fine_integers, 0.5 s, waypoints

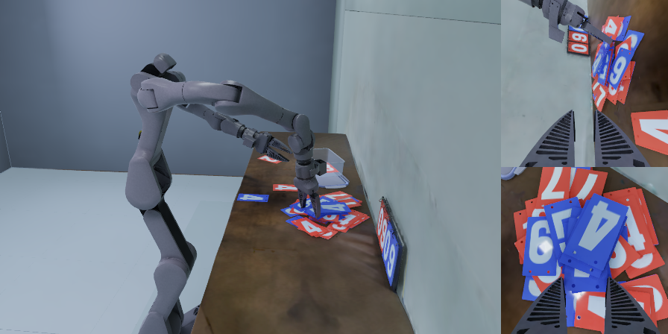R 615 -119 46, 14 24 -96, 66 -74 -9, 75. L 512 178 177, 86 -40 -30, -32 2 -95, 35. Camera 535 -1768 830, -9 93 -34, 99 10 0
61468,-11920,4608,-27610,-10344,-3210,7528,51204,17796,17720,-12588,17467,-13795,3498

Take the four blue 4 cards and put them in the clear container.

61526,-11914,4650,-27605,-10328,-3235,7259,44329,6709,14412,-8495,17034,-16466,3607
